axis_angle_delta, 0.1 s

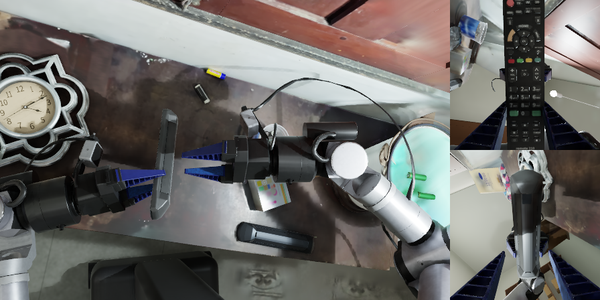R 332 36 199, 7 94 -32, -39 -27 -88, 68. L 303 86 194, 25 -95 18, 40 27 88, 50. Camera 297 200 866, 8 -34 -94, -3 -94 33

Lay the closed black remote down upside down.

right position: 0.1 0.7 -0.5; rotation: 0.80 0.60 -0.08 0.6
left position: 0.0 0.1 0.1; rotation: -0.85 -0.50 -0.14 0.2; gripper: 0.9
